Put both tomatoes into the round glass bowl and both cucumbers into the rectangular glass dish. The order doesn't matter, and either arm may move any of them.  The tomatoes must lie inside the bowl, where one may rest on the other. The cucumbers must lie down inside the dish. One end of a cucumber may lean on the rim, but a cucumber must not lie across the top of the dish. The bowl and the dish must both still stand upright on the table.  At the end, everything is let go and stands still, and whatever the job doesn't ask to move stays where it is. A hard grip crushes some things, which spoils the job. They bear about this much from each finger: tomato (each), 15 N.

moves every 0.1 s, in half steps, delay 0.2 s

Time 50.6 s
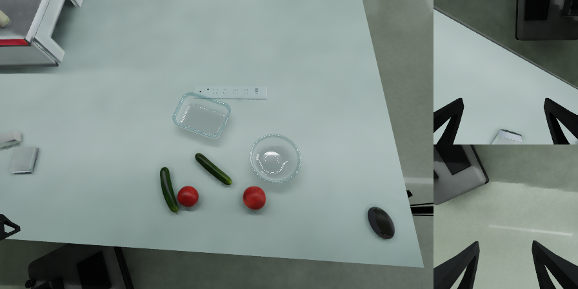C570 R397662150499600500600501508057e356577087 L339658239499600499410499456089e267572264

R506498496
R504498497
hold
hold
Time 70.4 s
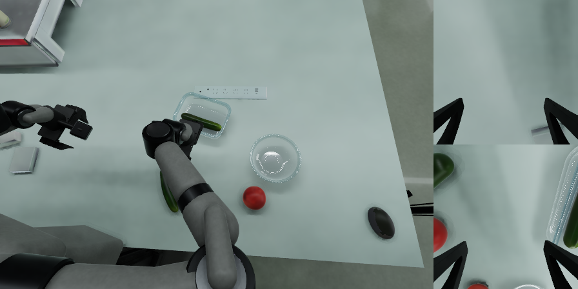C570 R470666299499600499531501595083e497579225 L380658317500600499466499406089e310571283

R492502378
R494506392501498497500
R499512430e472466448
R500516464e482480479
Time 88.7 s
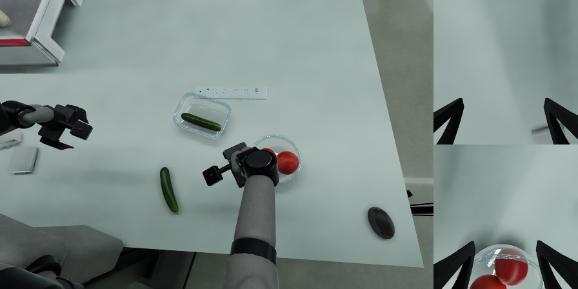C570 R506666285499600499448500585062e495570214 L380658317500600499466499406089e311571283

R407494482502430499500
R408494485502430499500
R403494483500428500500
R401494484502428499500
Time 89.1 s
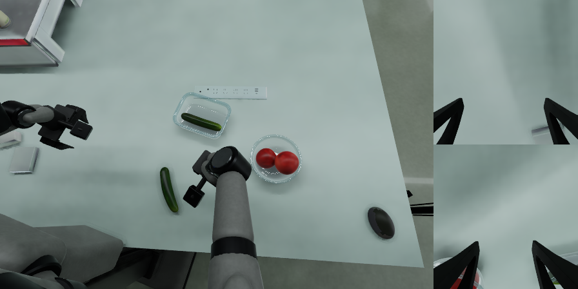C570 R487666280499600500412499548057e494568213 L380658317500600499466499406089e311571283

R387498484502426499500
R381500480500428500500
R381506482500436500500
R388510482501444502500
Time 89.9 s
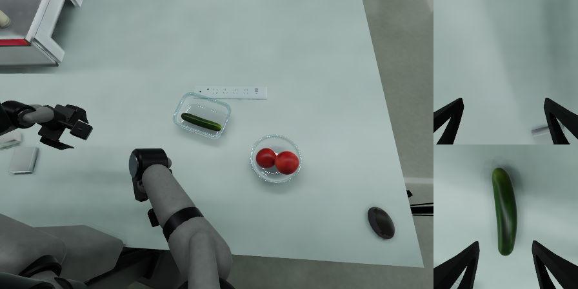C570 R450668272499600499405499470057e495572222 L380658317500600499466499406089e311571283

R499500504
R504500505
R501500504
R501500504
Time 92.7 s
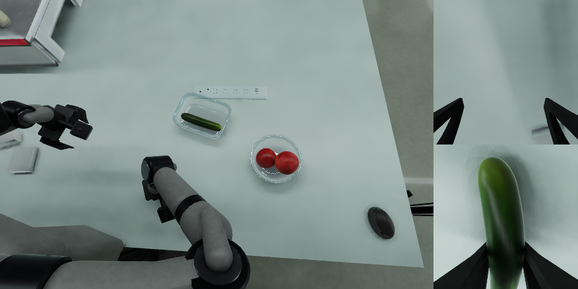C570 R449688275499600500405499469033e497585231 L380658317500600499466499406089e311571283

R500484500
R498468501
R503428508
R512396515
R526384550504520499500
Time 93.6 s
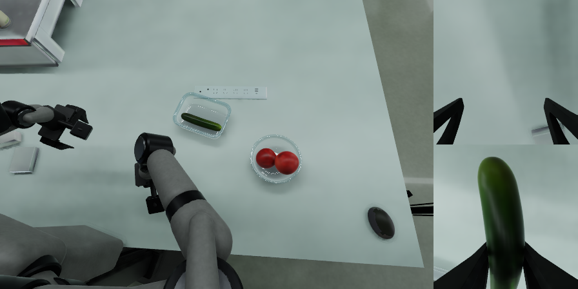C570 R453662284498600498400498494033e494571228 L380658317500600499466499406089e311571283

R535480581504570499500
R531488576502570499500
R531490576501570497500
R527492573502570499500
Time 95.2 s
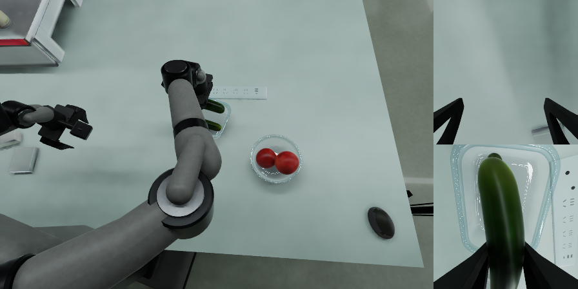C570 R482659344500600500535500594033e485580257 L380658317500600499466499406089e311571283

R501500510
R499496504
R501494504
R501494504
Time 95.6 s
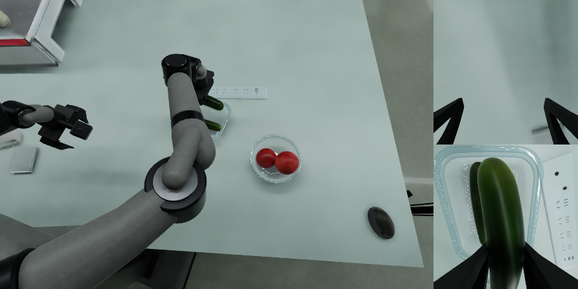C570 R481660347500600500537500593033e483582261 L380658317500600499466499406089e311571283

R501494504
R501496504
R501498504
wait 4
R500512500
R501524497
R502552495
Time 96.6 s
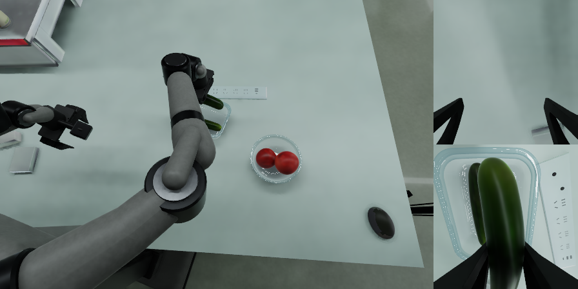C570 R481660347500600500537500593033e483583261 L380658317500600499466499406089e311571283

R502574495
R498588494
R494590496498498501500
R493574498
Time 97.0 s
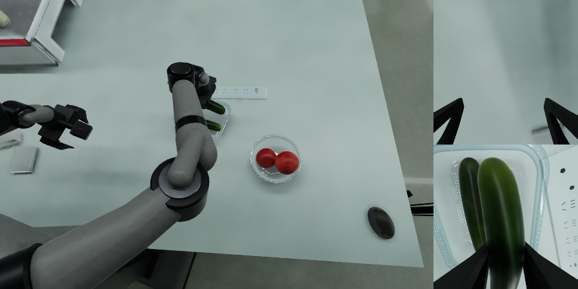C570 R483672346500600501539499592033e483589262 L380658317500600499466499406089e311571283

R492558501
R495538504
R497526503
R499514503500500500514
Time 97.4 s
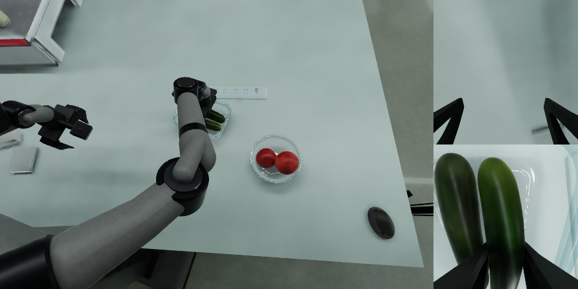C570 R482684346500600499538501592033e481595264 L380658317500600499466499406089e311571283

R499508503500500500509
R498504501500498500505
R497504499
R497504499
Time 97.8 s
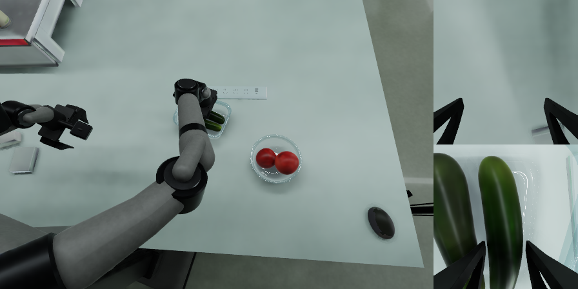C570 R482685346500600500539500592043e481597265 L380658317500600499466499406089e311571283

R497504499
hold
hold
hold
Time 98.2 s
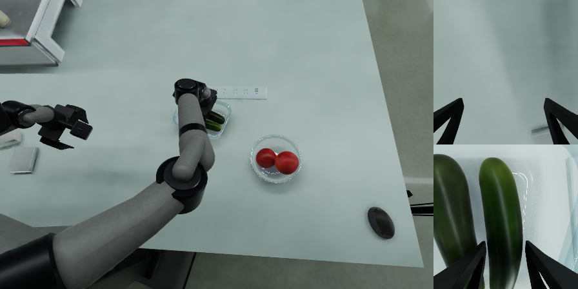C570 R482685346500600500538500592042e481596265 L380658317500600499466499406089e311571283

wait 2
R498488501
R498476501
R499444498
R501414497
R506388492500504500540
R505378483500504500540
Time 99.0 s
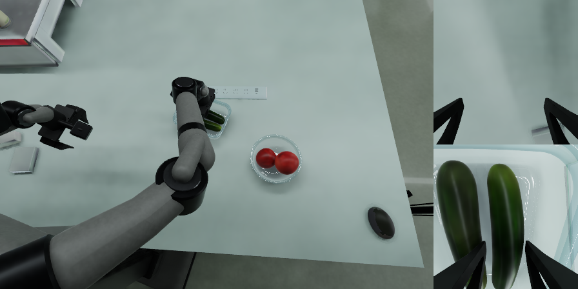C570 R481678346500600500536500593042e482592263 L380658317500600499466499406089e311571283

R504396463500502500534
R503416448500502500515
R505454447500504500506
R505478460
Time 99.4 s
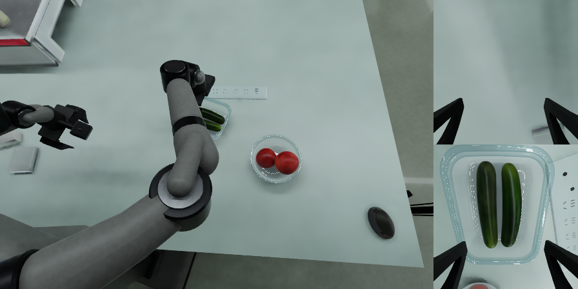C570 R480658341500600501536499593089e485581257 L380658317500600499466499406089e311571283

R503492478
R501496491
R502492499
R500492500
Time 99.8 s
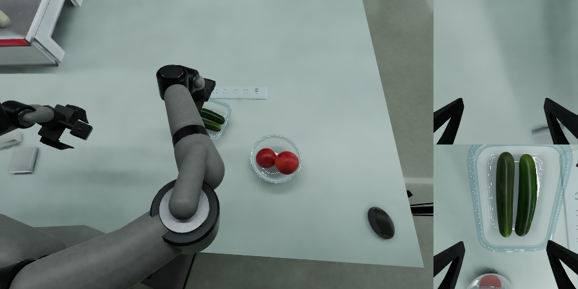C570 R480656335500600500537500593089e488577252 L380658317500600499466499406089e311571283

R500494500
R500494500
R499494498
R499496498
hold
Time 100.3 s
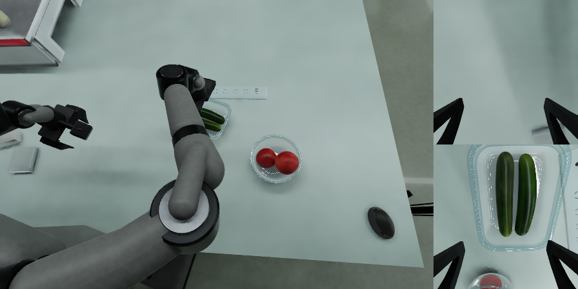C570 R480656335500600500538500593089e488577251 L380658317500600499466499406089e311571283

hold
hold
hold
hold
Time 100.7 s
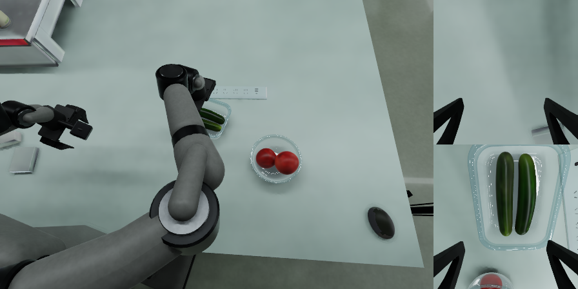C570 R480655335500600500538500593089e488576251 L380658317500600499466499406089e311571283

hold
hold
hold
hold
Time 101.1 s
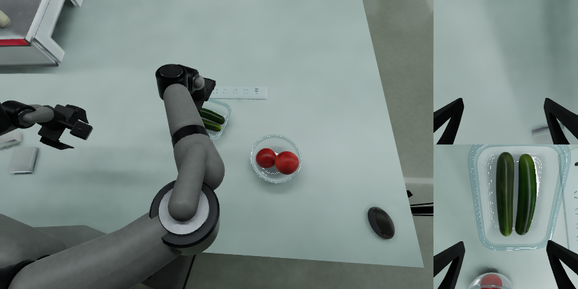C570 R480655335500600500538500593089e488576251 L380658317500600499466499406089e311571283

hold
hold
hold
hold
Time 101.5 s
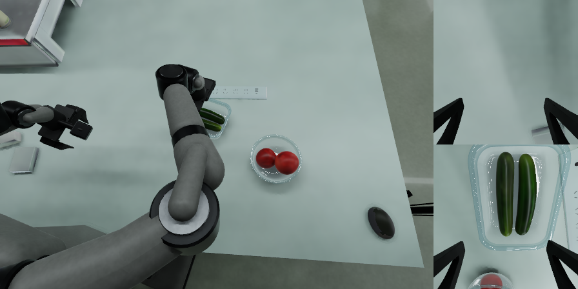C570 R480655335500600500538500593089e488576251 L380658317500600499466499406089e311571283

done
